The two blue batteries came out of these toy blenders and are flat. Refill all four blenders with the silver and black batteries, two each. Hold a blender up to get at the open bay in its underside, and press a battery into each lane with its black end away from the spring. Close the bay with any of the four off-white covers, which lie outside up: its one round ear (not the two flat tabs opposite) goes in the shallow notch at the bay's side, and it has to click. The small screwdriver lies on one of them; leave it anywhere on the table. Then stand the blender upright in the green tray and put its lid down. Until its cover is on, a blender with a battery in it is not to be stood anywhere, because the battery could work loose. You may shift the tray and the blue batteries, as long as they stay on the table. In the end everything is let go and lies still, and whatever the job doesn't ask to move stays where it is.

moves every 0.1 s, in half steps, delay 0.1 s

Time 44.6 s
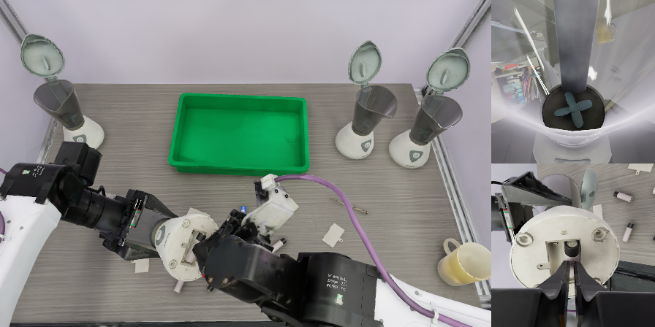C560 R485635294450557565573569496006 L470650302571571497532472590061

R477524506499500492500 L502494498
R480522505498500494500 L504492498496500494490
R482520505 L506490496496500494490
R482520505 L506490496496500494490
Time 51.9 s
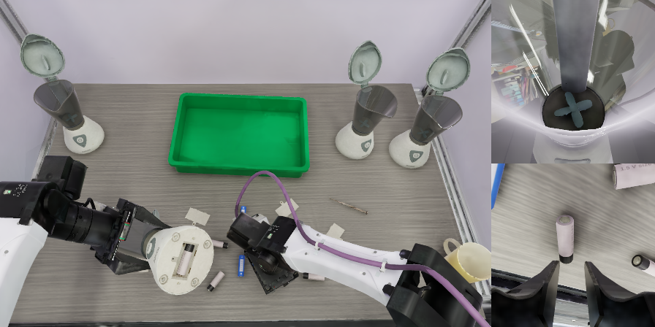C560 R522705293499600507587497549027 L468648297573568501530466589061

R485510509504502504500
R485506509504502504500
R485502507504502504500
R485500509504502506500
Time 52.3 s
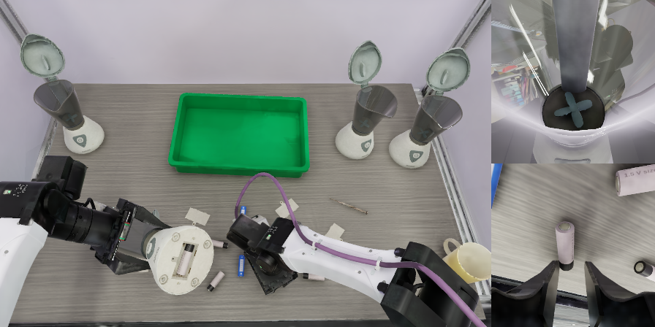C560 R522706293499600506587497549027 L468648297573568501530466589061

R485498509504502506500
R485498507504502506500
R488498505504502504500
R492498505
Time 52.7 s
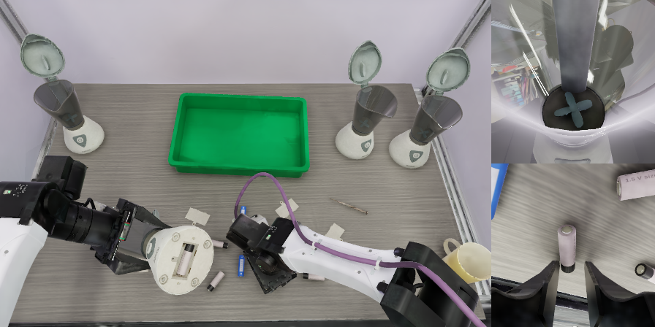C560 R521707294498600507588498548027 L468648297573568501530466589061

R494498504
R496498502
hold
hold
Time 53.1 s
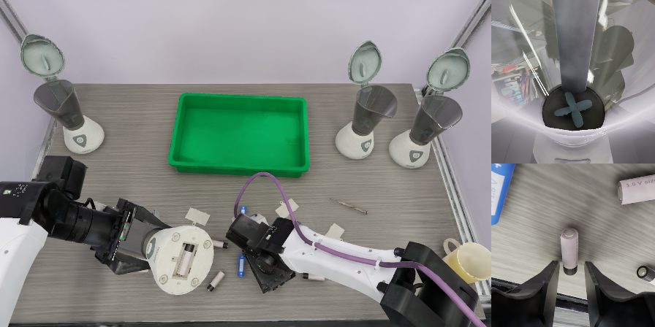C560 R520707294497600508588499547027 L468648297573568501530466589061

hold
R498498500500500500473
R498498500500500500473
R498498500500500500482
R498498500500500500487
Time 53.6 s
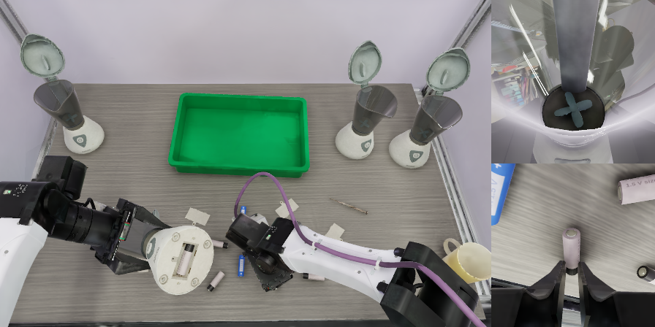C560 R520707294497600508588499547014 L468648297573568501530466589061

R498498502500500500487
R500498502500500500487
R500490502
R500482502
R500462502
R500444502
R494434500498502506490 L501504510496498500490
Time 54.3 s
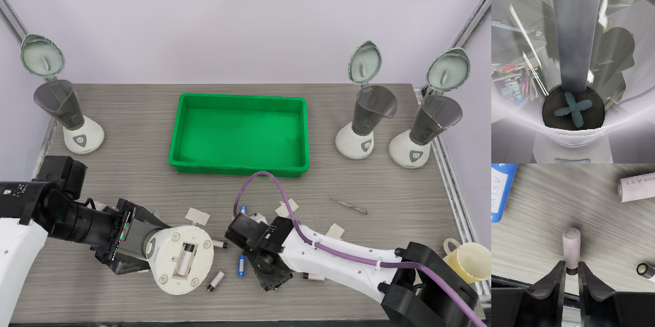C560 R519704294498600508588498547014 L468648297573568501530466589061

R488428495495502510490 L503506518494498502490
R477416488490506523490 L512506527490502503490
R463406485486510533490 L522506534486506503490
R471424486486510529490 L520508525488506503490
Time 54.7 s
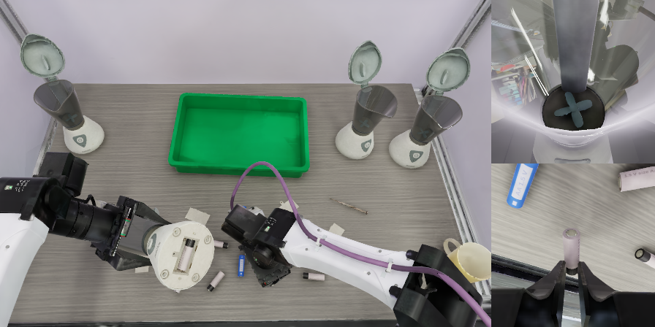C560 R516696294492600506588505547014 L469648300573568499530469590061

R469418486484512531490 L511510513492504503490
R469416484482514533490 L502508504
R475426486484512529490 L500506500
R473412486488514533490 L500506500
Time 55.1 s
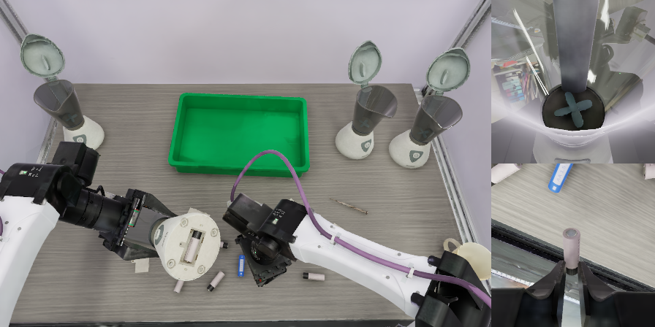C560 R511687292480598500589519541014 L471648302573568497531470590061

R473402484488516533490 L500508500
R475410486490514531490 L500508500
R475400484490516533490 L500508500
R477398478490518533490 L498508500
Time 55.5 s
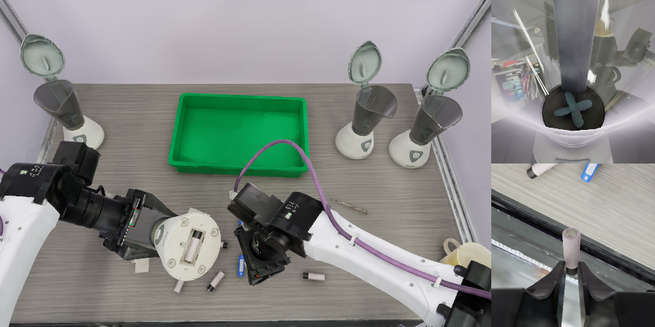C560 R507677291468595498589531534014 L471648302573568496532471590061

R481406479490516529490 L498506500
R476400472492518531490 L498504500
R472398466492518533490 L498504500
R474410466492516531490
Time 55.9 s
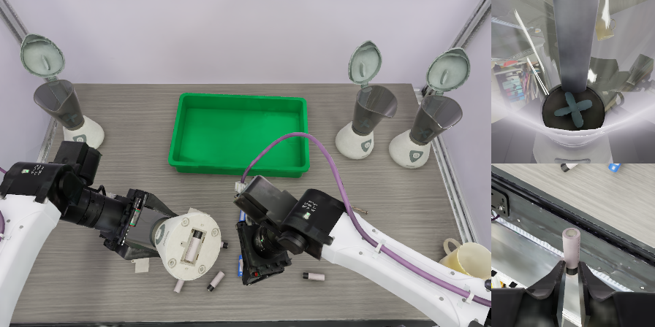C560 R504666288457590498587542525014 L471649302572569496532472590061

R469406458491514535490
R465404453491514537490
R467414462491512535490
R462404463493512542490
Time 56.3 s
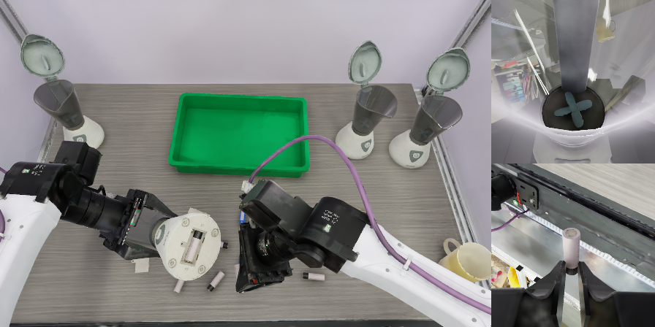C560 R501657282448585498584552517014 L471649302572569496532472590061

R460398467493514546490
R464412475495510540490
R467402480495512546490
R471398490495514548490
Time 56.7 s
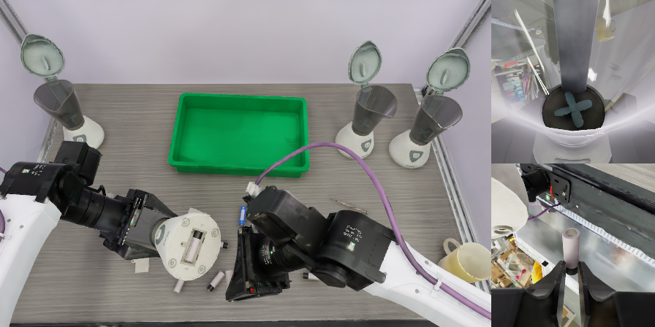C560 R497648278437577500577563509014 L471649302572569496532472590061

R476414494497510542490
R480414499499508542490
R482422505499508540490
R483428509499508538490
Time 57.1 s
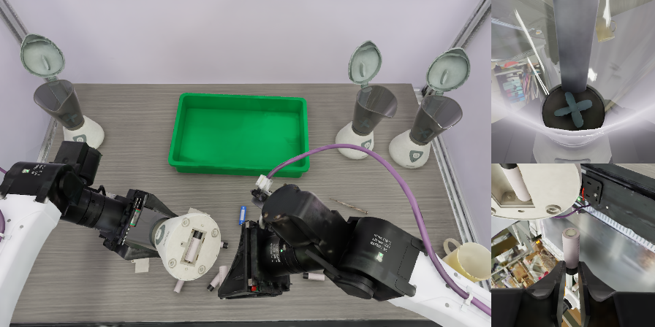C560 R495637278425566504567575503014 L471649302572569496532472591061

R487440509500506532490
R485456513502504528490
R481470519502504524490
R479478521503502520490
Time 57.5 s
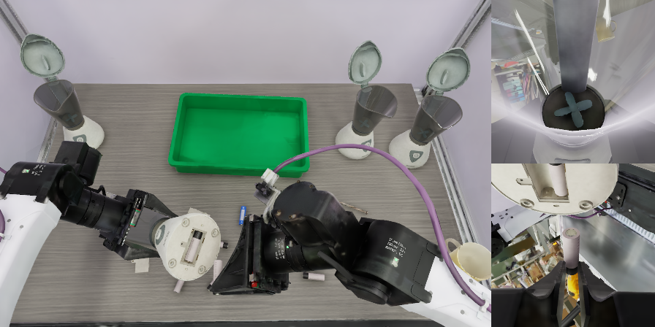C560 R493632279419559506559581501014 L471649302572569496532472591061

R479480521503502520490
R480480521505502520490
R478484523503502518490
R478488523503502516490
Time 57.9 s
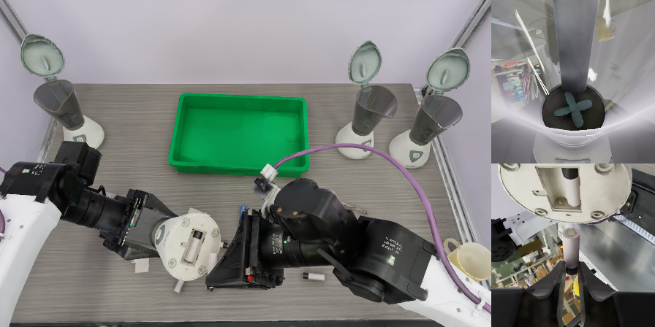C560 R491631281417555508555584499014 L471649302572569496532472591061

R480486521503500516490
R485490515503500514490
R489492511503498512490
R493494508503498510490
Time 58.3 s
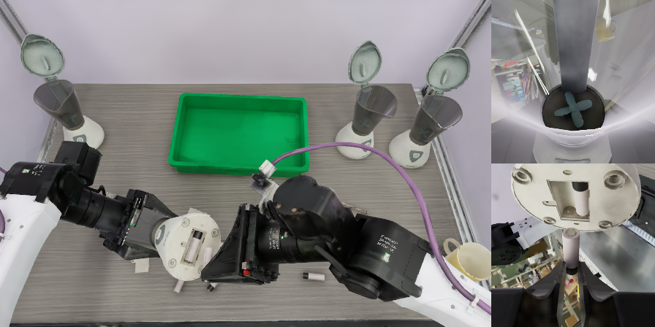C560 R489630282415552509552585499014 L471649302572569496532472591061

R493494508503498508490
R495494508503498508490
R496494506504498506490
R498494504504498506490
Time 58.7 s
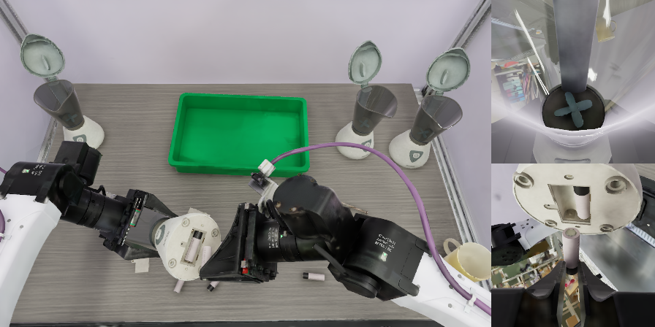C560 R488630283414550509551586499014 L471649302572569496532472591061

R498492500
R500496500
R502496498
hold
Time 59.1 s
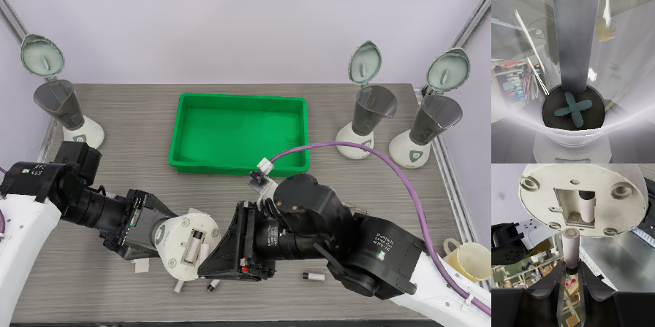C560 R488629283413549509549587500014 L471649302572569496532472591061

hold
hold
hold
hold
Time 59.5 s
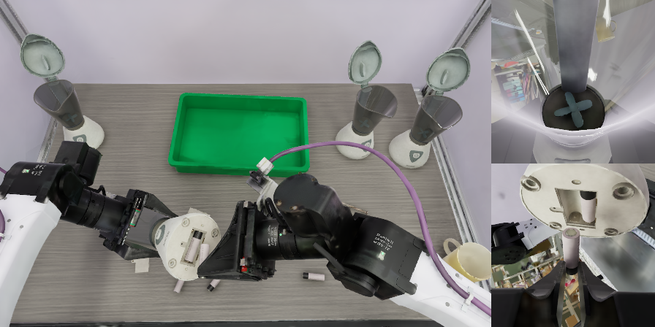C560 R488629283413548509549587501014 L471649302572569496532472591061

R498502502
R494506506
R489512507500498498490
R485514511
R481518513
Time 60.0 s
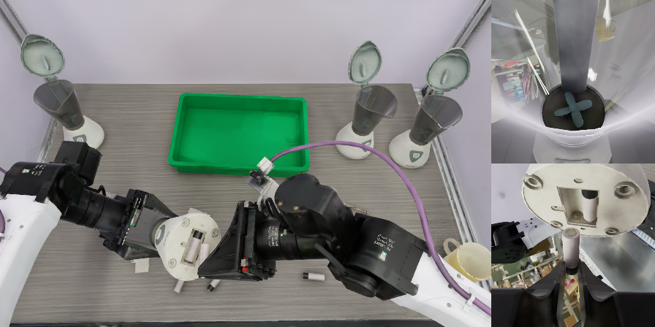C560 R488629283413548509548588502014 L471649302572569496532472591061

R479520515
R475522514
R475522514
R475518514
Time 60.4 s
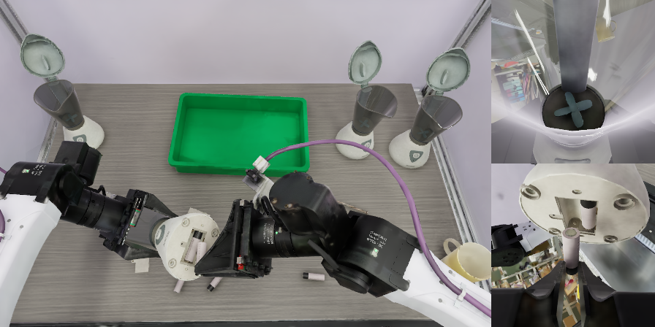C560 R486630285413548509549587502014 L471649302572569496532472591061

R475516512
R475504508500498500490
R475490506
R475480506504498504490
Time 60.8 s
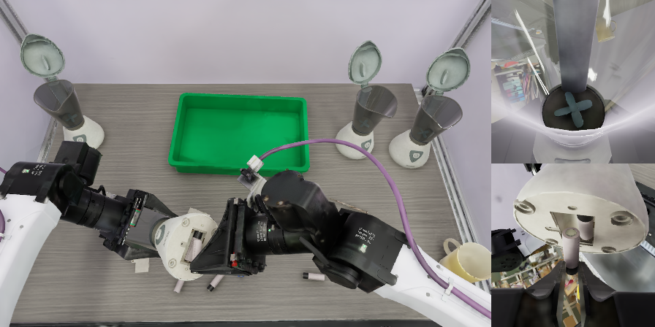C560 R484633286413549508550587501014 L471649302572569496532472591061

R475472508506498504490
R475472508506498506490
R475478510506498506490
R479490513
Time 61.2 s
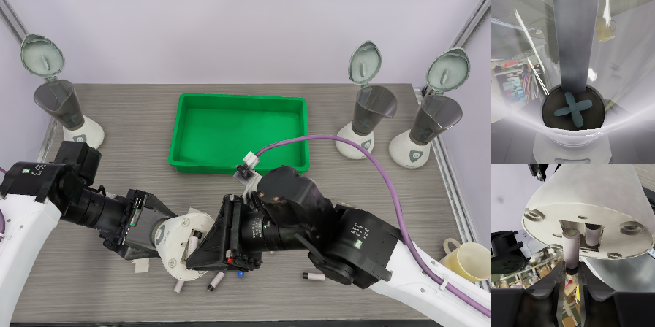C560 R483631287413549509549587503014 L471649302572569496532472590061

R479494517
R482494523
R486494525
R489490537504504504490
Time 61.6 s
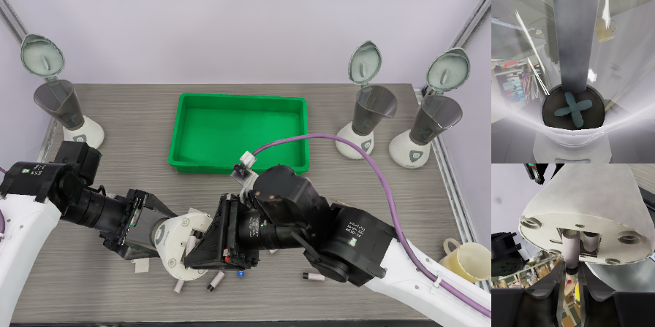C560 R482632288413548509549587503014 L471649302572569496532472590061

R493486548508506503490
R494482556510510503490
R495480564514514501490
R495478564514518501490
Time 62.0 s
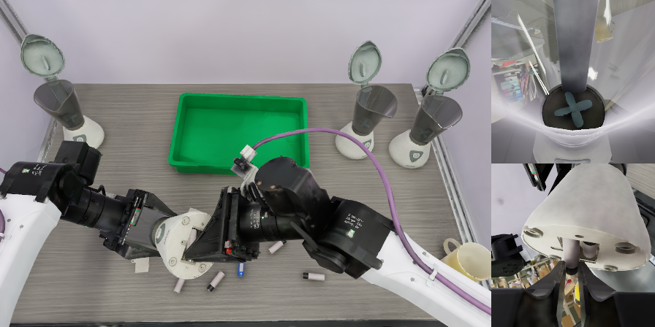C560 R482632291412548508548588504014 L471649303572569496531473591061

R495480566518524501490 L498500494
R495478570522530502490 L499500492
R495482572526536504490 L499502492
R495484574530542504490 L499502492
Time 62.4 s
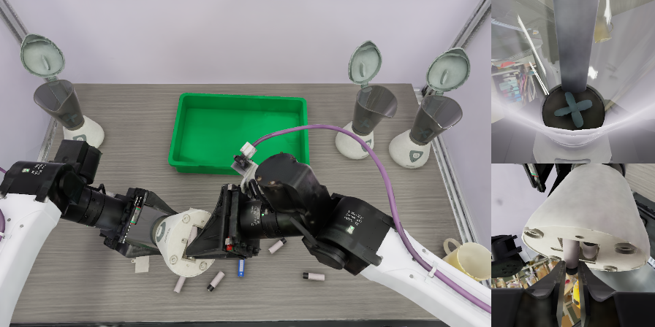C560 R482632292413548509549587505014 L471649303572569497530472591061

R495490576532546504490 L499502492
R495494576532548506490 L501500490
R495498574530546506490 L501502490
R493500570526546506490 L501502490
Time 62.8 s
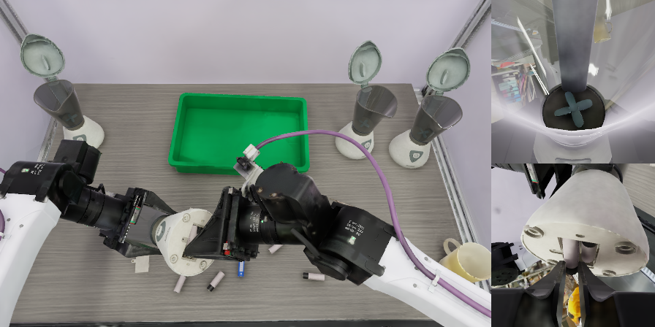C560 R482633292413546518548587509014 L471649304572569497530472591061

R495500568522542504490 L501502490
R497496568518540503490 L501500492
R499494568514536503490 L501500492
R499494568512534503490 L501500492
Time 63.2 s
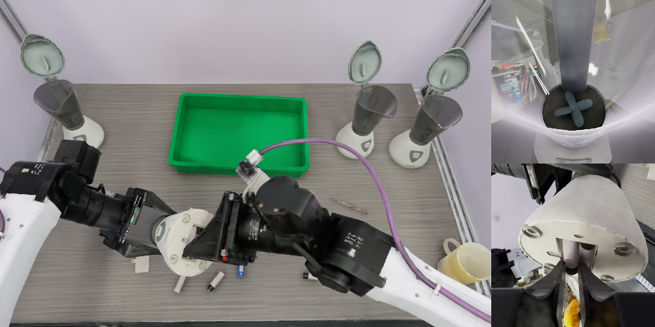C560 R481634292414545523548587511014 L471649303572569497531472591061

R499494568512534503490 L501500492
R499494568514534503490 L501500492
R499494568514534503490 L501500492
R499494568514534503490 L501500492
R499494568512532503490 L503500492
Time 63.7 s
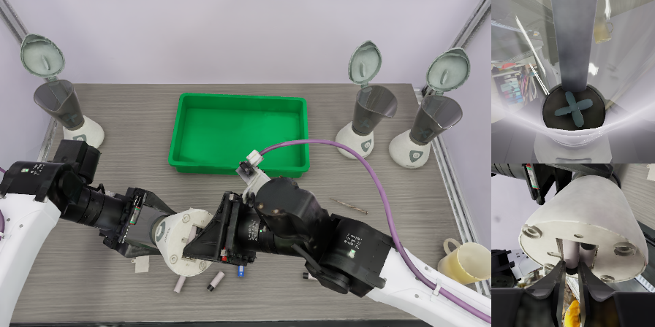C560 R481634292414544524548587511014 L471649303572570497531472591061

R499494568512532501490 L503500492
R496504550510530501490 L503500492
R494512530506526500490 L503500492
R493512516504524500490 L503500492
R494510506502520500490 L503498492
R495508510500520498514 L502498494
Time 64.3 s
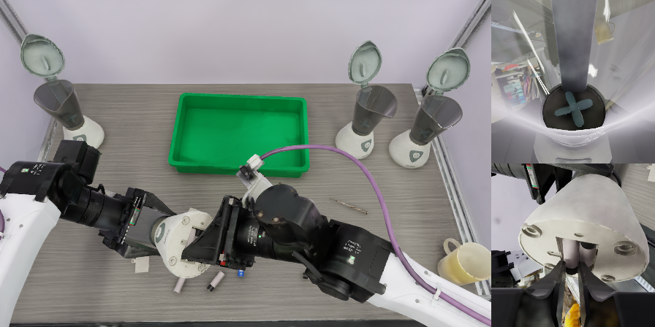C560 R480634291414543526547587510014 L470649303571570497533471590061

R497508518500518498508 L504498496
R498508522500516498507
R500516524500516494500
R500516522500516494500
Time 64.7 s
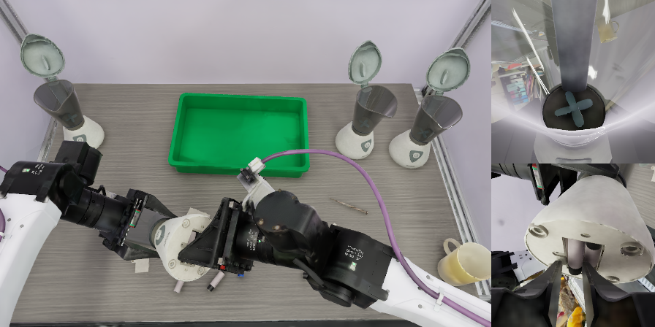C560 R480633290414542528546588510022 L471649302571570496534471590061

R500516522500514494500
R500516522500514494500
R505506510498508494508
R510498499496504494508
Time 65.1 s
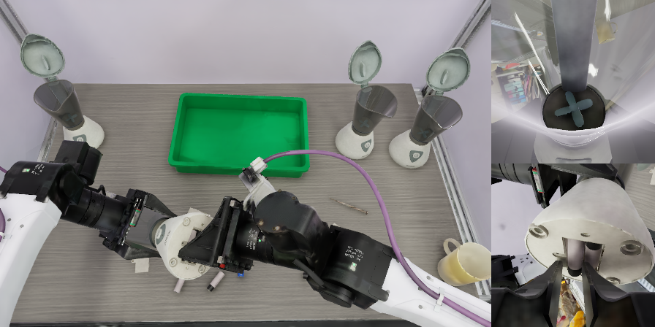C560 R480633292415542531546588508022 L471649303571570496532472590061

R517488489496500494512
R525482480497498492507 L500496498
R538476479497498492505 L500496498
R548470473498498494500 L500496500
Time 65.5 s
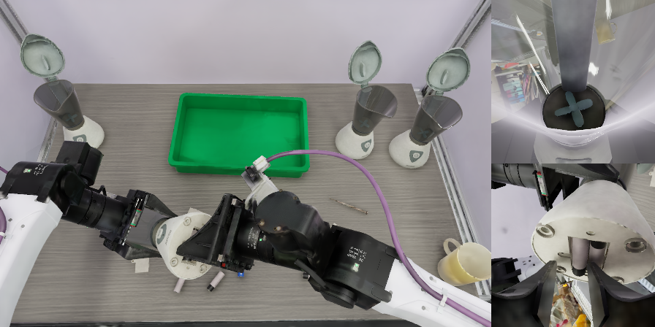C560 R482633292417544533549587506033 L471649302572570495532473591061

R542464477498496496500
R537462483500496496500 L498502506
R523464486500494496493 L495504508
R513466485500492494493 L495506508
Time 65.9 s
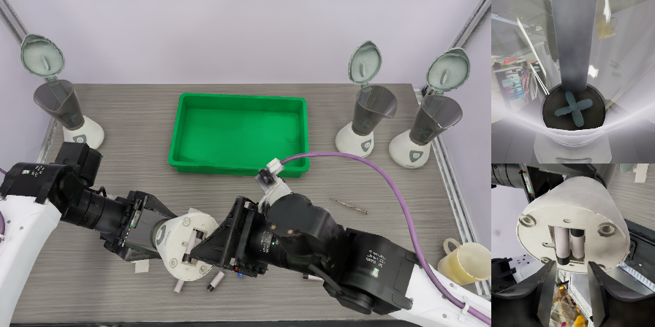C560 R487632290419548534553585504032 L471648301573568495532473591061

R505470486499492492476 L495506508
R499476488499492490481 L498506506
R491490491497492488486 L498506506
R488498493497494486500 L498506506
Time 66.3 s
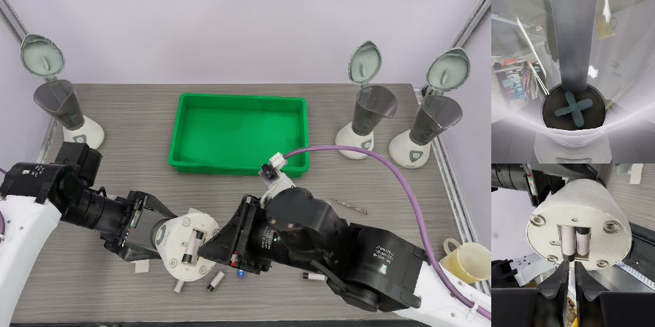C560 R487630292423552536557582503007 L471648301573568495532473591061

R491494489497492490500 L498506506
R489490487498490496500 L498506506
R489488483498488500500 L498506504
R487486483500488502500 L498506504
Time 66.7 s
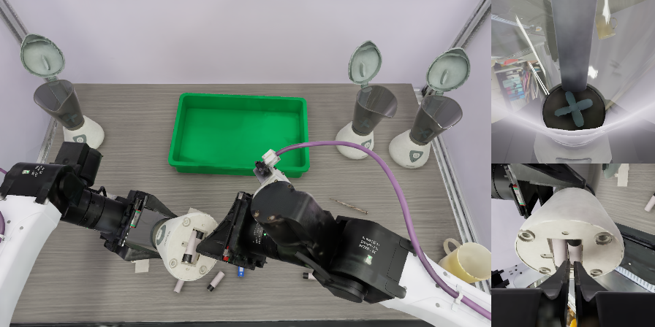C560 R486633293426557536562579501006 L471648302573568495532472591061

R483486485500488502500 L498504502
R483484487500488504500 L498504502
R485480485500488504500
R487474483500488506500
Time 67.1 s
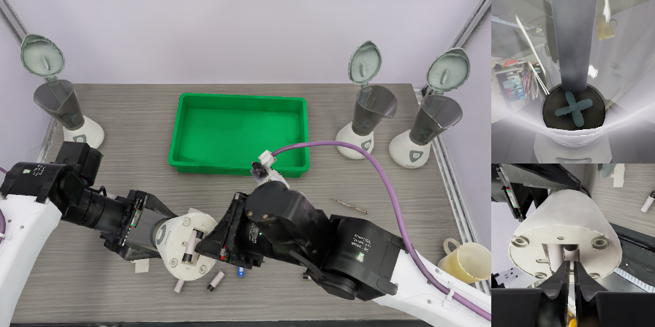C560 R485635294428559536563577500006 L471649302572569495532472591061

R487470481501488508500
R489468481501488508500
R489470481501488508500
R489468481501488508500
